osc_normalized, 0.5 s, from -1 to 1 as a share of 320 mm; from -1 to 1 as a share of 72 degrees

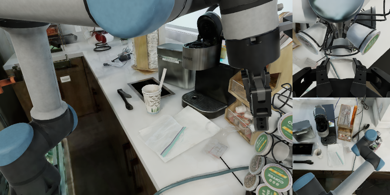R 509 -371 274, 18 -18 -97, -70 -71 0, 46. Camera 208 -551 488, 34 81 -48, 90 -42 -8

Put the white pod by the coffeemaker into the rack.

[0.015, -0.017, -0.010, -0.003, -0.005, -0.001, -0.36]
